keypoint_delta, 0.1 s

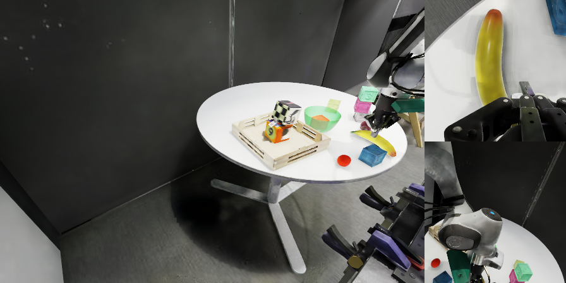R 631 468 686, 0 100 0, -100 0 -3, 0. Camera 525, -2 57 82, 100 4 0

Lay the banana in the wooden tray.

R522468486540501502460501498
